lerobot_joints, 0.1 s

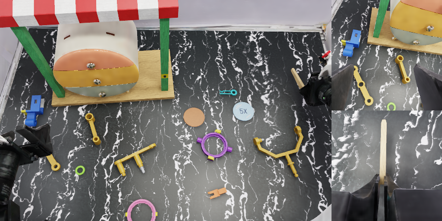R joints -21 111 64 7 -28 -19, 475 -417 59, 80 19 -56, 22 -98 -2, 8. L joints 23 26 28 -16 18 -11, 246 345 214, 97 9 -21, 14 -96 25, 89. Camera -7 10 853, 44 1 -90, 3 -100 0
{"right_j1.pos": -21.3, "right_j2.pos": 111.1, "right_j3.pos": 63.8, "right_j4.pos": 6.6, "right_j5.pos": -28.1, "right_j6.pos": -19.2, "right_grip.pos": 9, "left_j1.pos": 22.8, "left_j2.pos": 25.6, "left_j3.pos": 28.3, "left_j4.pos": -16.1, "left_j5.pos": 17.7, "left_j6.pos": -10.6, "left_grip.pos": 100}

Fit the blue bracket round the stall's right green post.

{"right_j1.pos": -20.6, "right_j2.pos": 93.2, "right_j3.pos": 52.1, "right_j4.pos": 1.9, "right_j5.pos": -27.8, "right_j6.pos": -18.4, "right_grip.pos": 0, "left_j1.pos": 29.0, "left_j2.pos": 45.6, "left_j3.pos": 28.0, "left_j4.pos": -6.4, "left_j5.pos": 27.0, "left_j6.pos": 3.2, "left_grip.pos": 56}
